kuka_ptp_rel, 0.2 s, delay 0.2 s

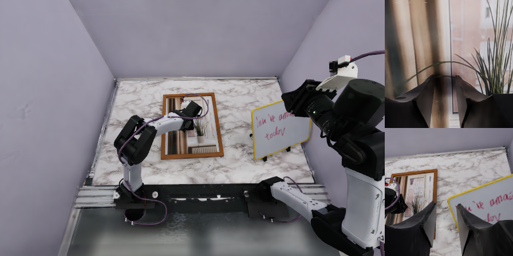R joints 16 56 101 -60 12 13, 226 -265 456, 96 8 -26, 3 -98 -17, 31. L joints -38 112 72 -22 -22 -36, 367 73 29, 58 3 -82, 4 -100 0, 31. Camera -112 42 853, 49 -1 -87, -1 -100 0

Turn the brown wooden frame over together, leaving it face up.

R: GRIP(32.0)
L: PTP_REL {A1 0.39, A2 0.25, A3 0.36, A4 0.02, A5 0.22, A6 0.36}
